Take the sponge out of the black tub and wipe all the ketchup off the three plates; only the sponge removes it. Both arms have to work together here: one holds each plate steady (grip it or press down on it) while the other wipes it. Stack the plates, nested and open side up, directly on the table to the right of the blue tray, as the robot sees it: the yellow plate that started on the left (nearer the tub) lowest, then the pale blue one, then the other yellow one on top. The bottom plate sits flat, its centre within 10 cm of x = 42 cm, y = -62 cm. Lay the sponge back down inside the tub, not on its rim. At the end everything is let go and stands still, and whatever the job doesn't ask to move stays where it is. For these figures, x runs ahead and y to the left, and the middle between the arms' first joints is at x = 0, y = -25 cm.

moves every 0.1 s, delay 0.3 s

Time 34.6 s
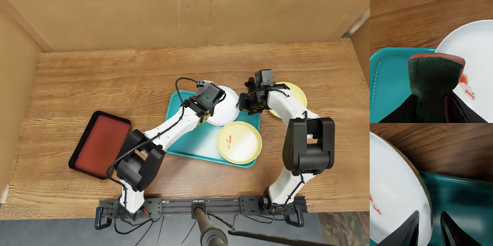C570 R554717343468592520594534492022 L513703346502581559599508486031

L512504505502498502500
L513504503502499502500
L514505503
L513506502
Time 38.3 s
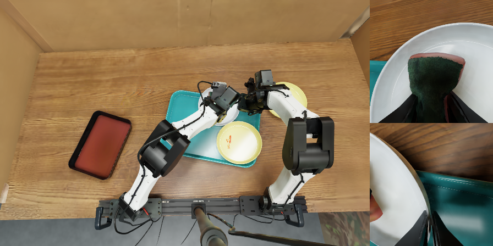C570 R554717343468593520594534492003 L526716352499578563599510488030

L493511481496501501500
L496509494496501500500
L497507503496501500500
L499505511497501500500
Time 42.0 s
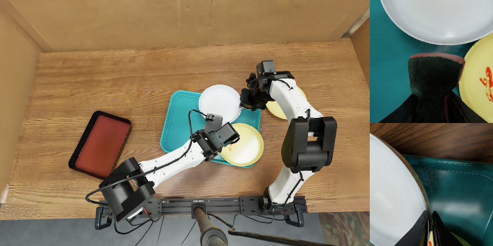C570 R554707341468595508594532487003 L520704308508587549597504477030

R544489508503507501500 L500495495
R545490507503507501500 L500495496
R531490507503504500500 L500497497
R530490507503504500500 L500499498
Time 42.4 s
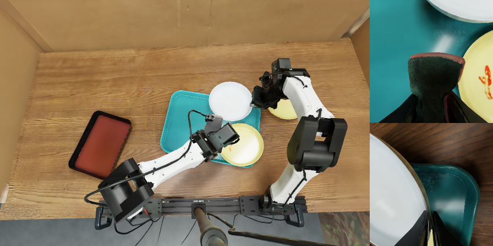C570 R566706341468595508592532476003 L520704308508587549597503478030

R535490507503505500500
R543491506503506500500
R534491506504505500500
R533491506504504500500
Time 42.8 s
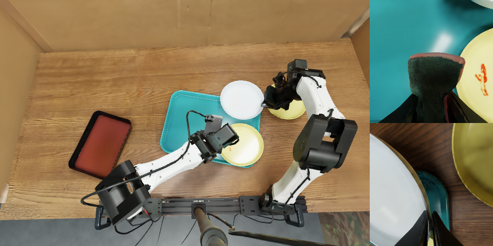C570 R577706341469595509589532469003 L520703307510587548597501477030

R536490506503505500500
R544491506503506500500
R535491506503505500500
R532491505503504499500
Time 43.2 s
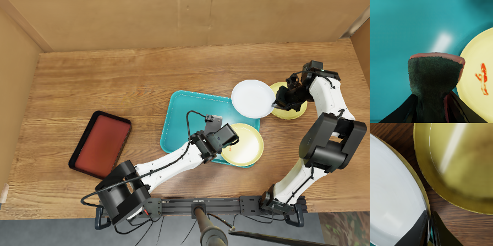C570 R588706340469595511586533462003 L520703307510587548597502477030

R529490505503503499500
R529490506503503499500
R530491505503504499500
R526491505503503499500
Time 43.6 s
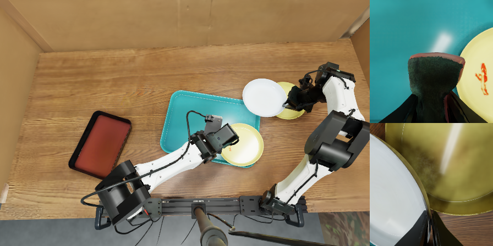C570 R599707340470594512583533455003 L520703307510587548597502477030

R519491505503502499500
R516491505503501499500
R515490504503501499500
R516490504503501499500
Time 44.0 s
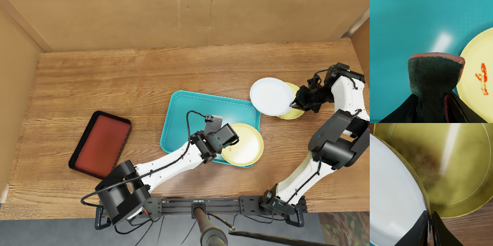C570 R606707340470594513581533451003 L520703307510587548597502477030

R517491504503501499500
R516491504503502499500
R516491504503502499500
R512491504
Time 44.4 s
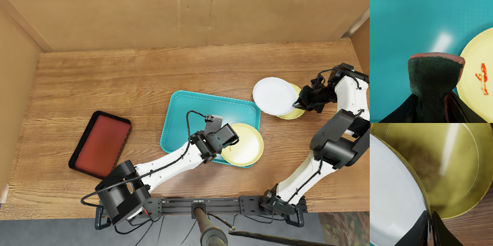C570 R609707341470594514580533450003 L520703307510587548597502477030

R510490504503500499500
R508490504
R507491504
R507491504503500499500
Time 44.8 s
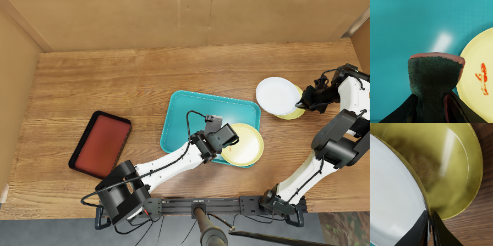C570 R612707340470594514579533448003 L520703307510587548597502477030

R507491504503500499500
R506492503
R503494502
R501497501
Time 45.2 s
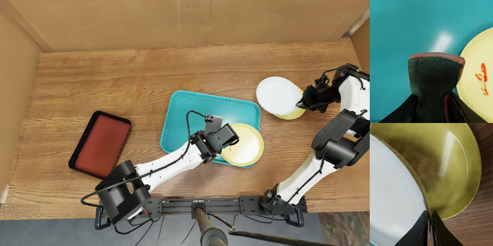C570 R613706341471594515579533449003 L520703307510587548597502477030

R500498501
hold
hold
hold
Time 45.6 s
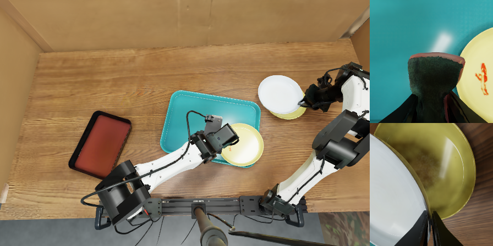C570 R614705341471594516580533449003 L520703307510587548597502477030

hold
R506503500
R512506500
R524513499499500499500
R533519498
R525516498
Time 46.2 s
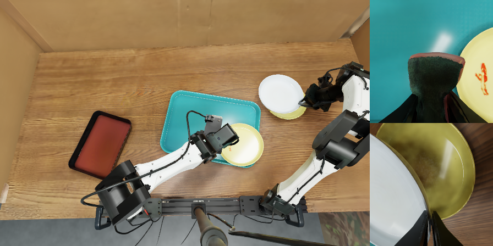C570 R615705342471594517579533449003 L520703307510587548597502477030

R516519498
R509522499499498498500
R505522500499498498500
R503523499
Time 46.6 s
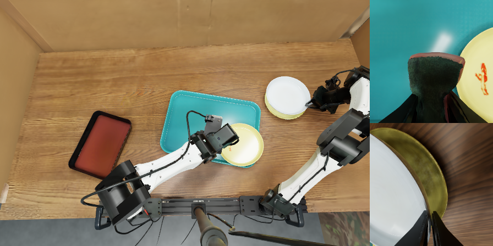C570 R624709341471594517578534448003 L520703307510587548597502477030

R500518495
R499515493496500500500
R498513493496500500500
R499513493497500499500
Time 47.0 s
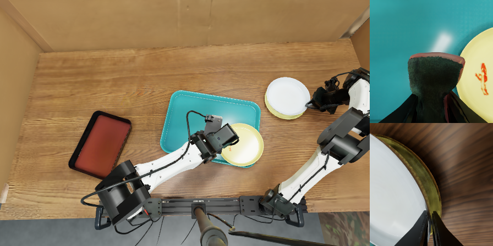C570 R625713343472594518580534450003 L520703307510587548597502477030

R499512493497500499500
R498511493496500500500
R499506495497500500520
R499504497498500500520
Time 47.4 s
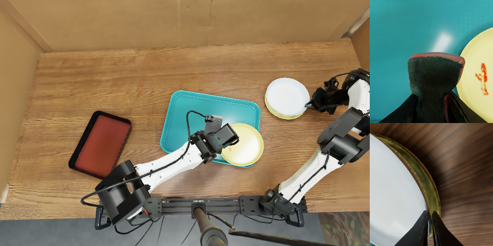C570 R625714343472594518580533449003 L520703307510587548597502477030

R499504497499500500512
R499504497
R500503498
hold
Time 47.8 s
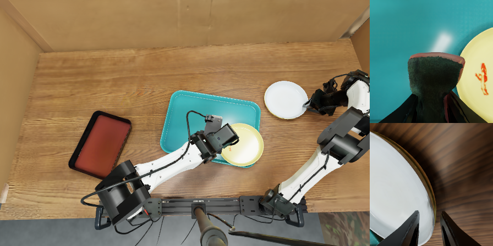C570 R625716342472595516580532449022 L520703307510587548597502477030

R502490500
R503481499
R499466496500497499500
R498452496502495497500
R489457492504490496500
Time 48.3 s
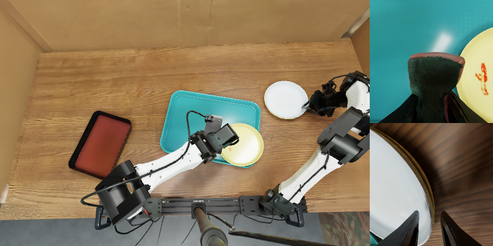C570 R625716340471595514579532448023 L520703307510587548597502477030

R479463488506485495500
R472468484506484495500
R466475482504482495500
R462480481503480496500
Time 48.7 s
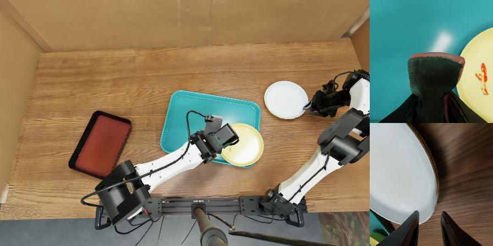C570 R622710336469595509581532451023 L520703307510587548597502477030

R465482483504481496500
R467481483504481496500
R466481482504481496500
R467482482504482496500
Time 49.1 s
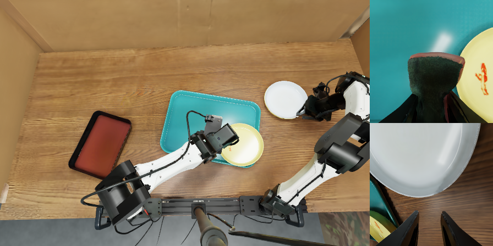C570 R611706328468595503589531465023 L520703307510587548597502477030

R466483481504481496500
R466484481504481496500
R467485482504482497500
R469486483504483497500
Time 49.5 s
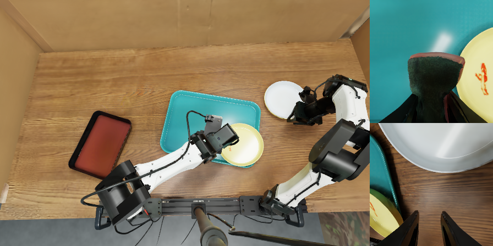C570 R600704321469595497594530482023 L520703307510587548597502477030

R473487485504486497500
R477488487503487498500
R481488489503490498500
R484489491503491498500
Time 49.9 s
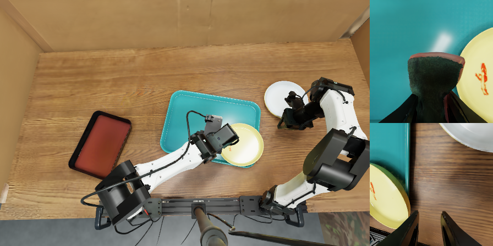C570 R589702314472596492596528499023 L520703307510587548597502477030

R488490494503493498500
R490490495503494499500
R491491494503495499500
R490491494503495499500
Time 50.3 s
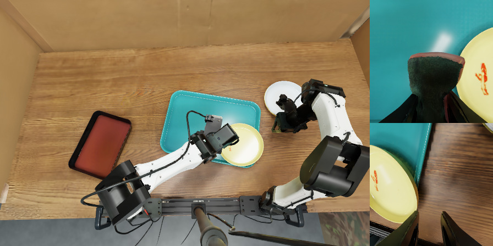C570 R584701311474596489596527509023 L520703307510587548597502477030

R489490494503495499500
R489490494503495499500
R491490495503495499500
R493491496503496499500
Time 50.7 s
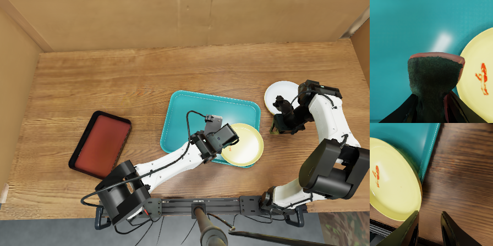C570 R582701309475596488596527512023 L520703307510587548597502477030

R495491497502497499500
R496492497
R497492498
R497492498
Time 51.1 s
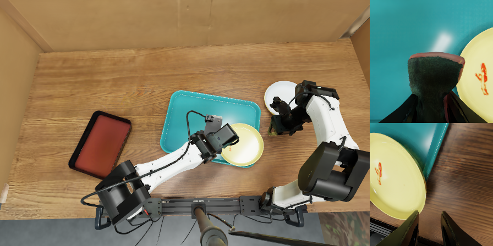C570 R580700308475596488595526516023 L520703307510587548597502477030

R496492498
R497493499
R498495499
R499498500
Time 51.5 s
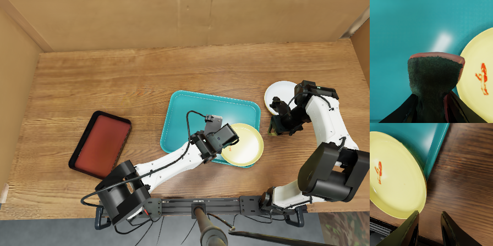C570 R580700308476596488595526516023 L520703307510587548597502477030

R500499500
hold
hold
R497507500 L502500500
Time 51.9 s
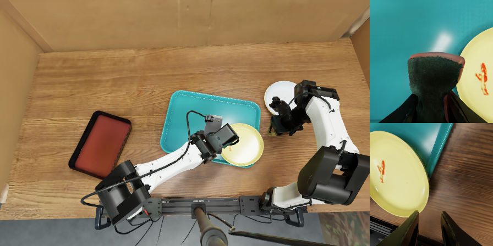C570 R579698308476597489595525518023 L520703307510587548597502477030

R494514499501501501500 L505501500
R490526497 L512501500
R488533497 L518502500
R487533496 L527504501499499500500
R488531496499503502500 L532507502
R491525498499503502500 L535508502
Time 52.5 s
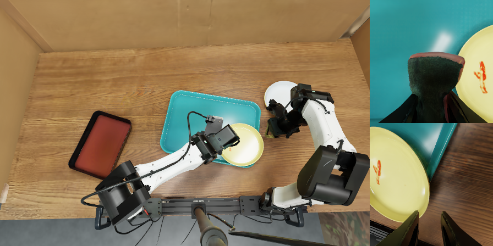C570 R577704307477597489595525520023 L521702306510587548597502476030

R492521498498503502500 L535508502499498500500
R494515499497503502500 L526506503
R495512499497503502500 L523507503
R497510499497503502500 L521507503499498500500
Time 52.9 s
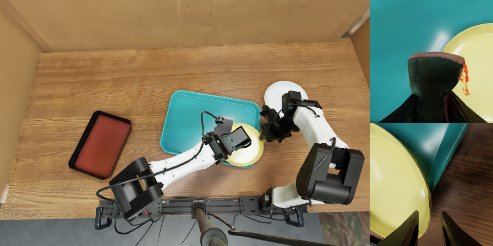C570 R575712306477597491595524521023 L530703305510588547597502475030

R497509499497503502500 L523507503
R497508500497503502500 L518508502
R497508500497503502500 L515507502
R497507500498503502500 L513507502
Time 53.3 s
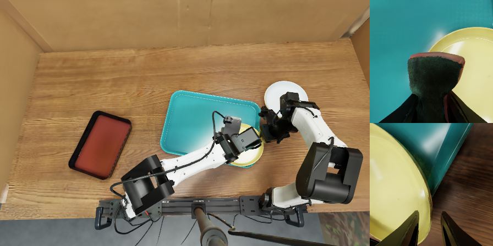C570 R574713306477597491595524521023 L537704305510588547597502476030

R498504500 L514508503
L514508503499499501500
L512508503
L512508502
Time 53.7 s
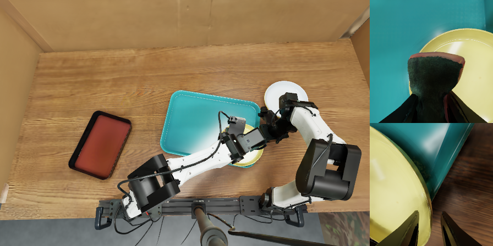C570 R573715306476596489595526518023 L540704305510588547597501476030

L512508502
R501500500500499500495 L510508502
R501500500500499500495 L507508502
R501500500500499500492 L505508502
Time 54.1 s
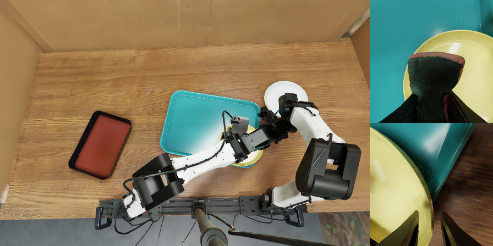C570 R573715306475596489595527517023 L543704305510588546597501476030

R501499500500500500492 L505507503
R501499500500500500493 L505507502
R500499500501500500495 L505507502
R500499500501499500495 L504507502
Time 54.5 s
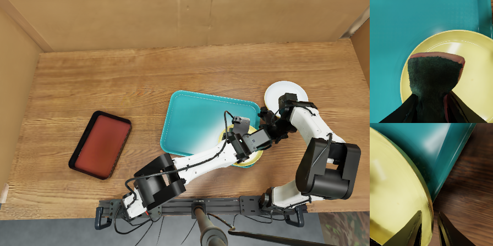C570 R573716305475596489595527517014 L544704305510588546597501476030

R500499500500499500495 L503504501
L502501501
hold
hold
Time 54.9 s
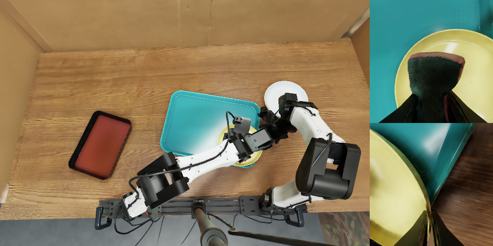C570 R573716306475596489595527517004 L545706305509589546597502477030

hold
R500499501501500500506
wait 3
L497507499
L495514499502500500500
L495525498
L491535496500500503500
L492533496499500503500
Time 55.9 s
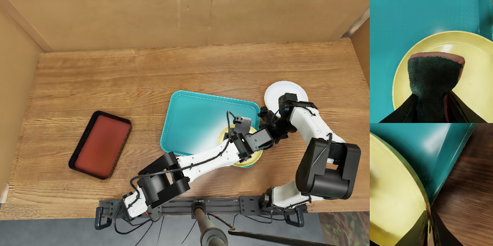C570 R573716306475596489595527517003 L546706306510588547597501477030

L491531496499500504500
L494521504499500503500
L496513513
L497509512
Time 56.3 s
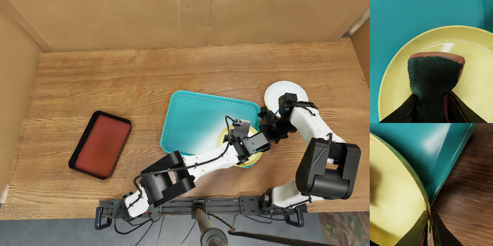C570 R573716306475596489595527517003 L546713306511587548597500477030

L499505509
L495505500
L493505492
L491506484
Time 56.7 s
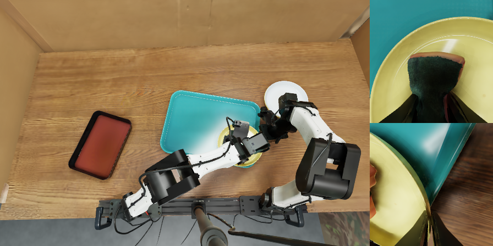C570 R573716306475596489595526517003 L546717306509588547597502477030

L487506479
L487506480
L490507483497501501500
L494507496497500500500
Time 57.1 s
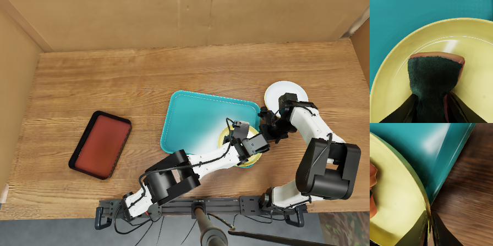C570 R573716306475596489595526517003 L546717306509586549597502478030

L496507505496500500500
L498507513496501500500
L502507518496501500500
L500507516497501500500
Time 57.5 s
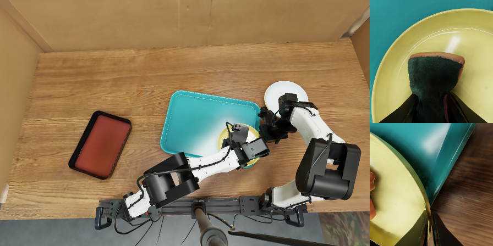C570 R573716306475596489595526518003 L545717304509586550597503478030

L497508509497501501500
L494509495497502501500
L493509487497502501500
L492509488497502501500
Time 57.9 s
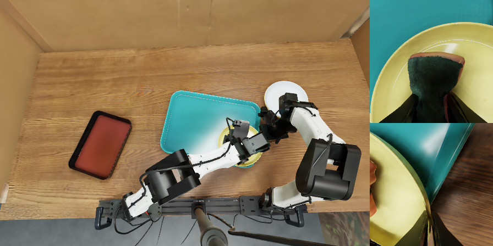C570 R573716306476597490595526518003 L546717307509586550598502478030

L491509490497501501500
L491508490497501502500
L491508490497501502500
L491498491497501502500
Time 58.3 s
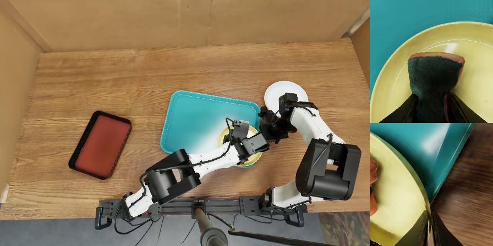C570 R573716306476597490595526518003 L546717308510586550598502478030

L491487490496501501500
L488473492497501501500
L488460495
R502501500 L493456499500500495500
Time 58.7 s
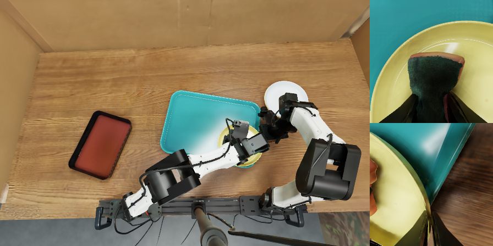C570 R573715306476596490595526518003 L546717307509586550597503478030

R504502499 L484462502501498493500
R504502499 L472473503502497494500
R503502499 L458484502501496497500
R503502499 L466490505500496498500
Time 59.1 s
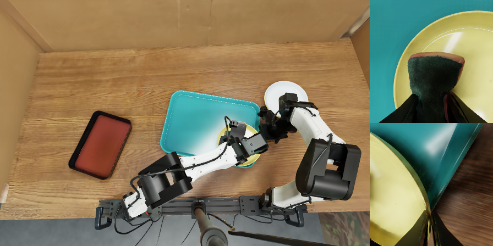C570 R572715306473596491594528518003 L541711304505588547597506477030

R503495499 L466491506501496498500
R502489499 L464491505501497497500
R502483500499500500500 L455491504501496498500
R502483506 L466490505501498498500
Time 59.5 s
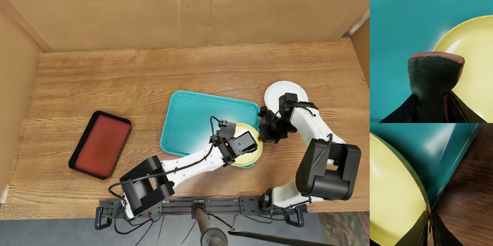C570 R572715306474596490594527518003 L530707303505588548598505481030

R505476512504501500500 L467491504501498498500
R506469513504503501500 L464493504501498498500
R508464514504504502500 L455494503501498498500
R507471515505503502500 L467493504
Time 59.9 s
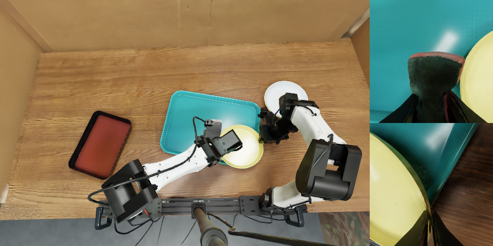C570 R572713303474595485594529516003 L518706304503588548599505486030

R511481517505507501500 L467494502501499498500
R516488519504511501500 L465495502501499499500
R521490521503514501500 L456496501501498499500
R515493517502512502500 L468495502
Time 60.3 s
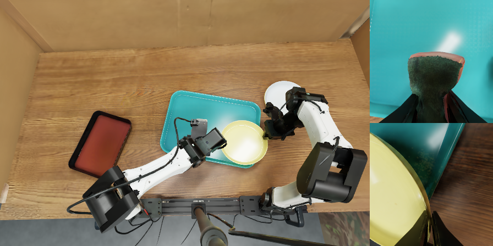C570 R575705305473595486595529513003 L506705304501587549599504490030

R515498515500513502500 L468496502501499499500
R517499517500515503500 L464497501
R522499521500518502500 L456498501500498499500
R516499518500514502500 L468497501
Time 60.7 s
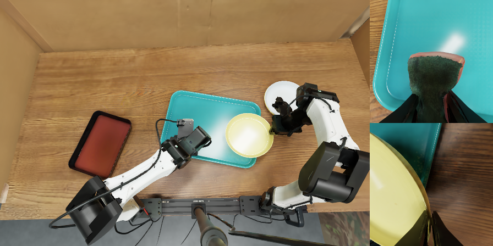C570 R580703310472596493596528505003 L494704304499587550600504494030

R516500518500514502500 L470498500501501499500
R519500520501516502500 L465499499501501499500
R523500522501518502500 L458499500501499500500
R518499518501515502500 L470498500
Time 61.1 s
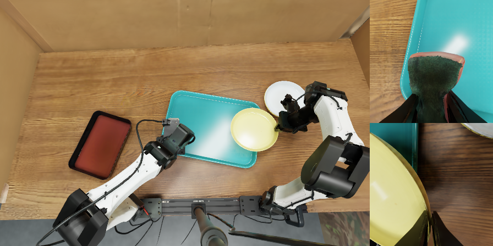C570 R586703313471596495595529491003 L482703305497587550600504499030

R518500520501515502500 L470499500500502500500
R520500521502516501500 L465500499500501499500
R524500524502518501500 L459500499500500499500
R519500519501515501500 L472500498
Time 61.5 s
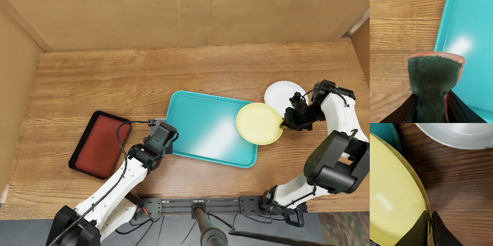C570 R592704316470595499593529478003 L470703305495586551600504504030

R519500520501515502500 L473501497500504500500
R521501521501516502500 L468502497500503500500
R525501523502518502500 L460501497500502500500
R520501519502515502500 L473500498501504499500
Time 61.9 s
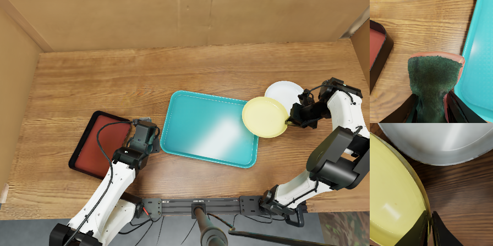C570 R597704320470595503589529465003 L458702305493586551600503509030

R519500519501515502500 L475500499501505499500
R520500520501515502500 L471501499501504499500
R524500522501517501500 L463500500502502499500
R519501517501515501500 L475500500502504499500
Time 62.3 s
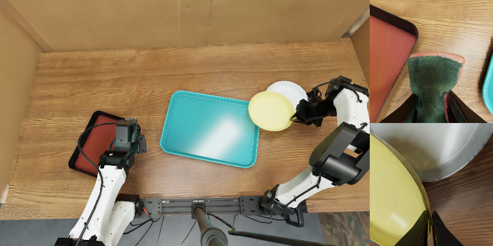C570 R603705324471595507583529453003 L445702305490586550599504513030

R516501515502512501500 L476501500501505499500
R514500514502511501500 L471500502501504499500
R515500515502510501500 L463498503502503500500
R513500514501509501500 L474494506504504500500
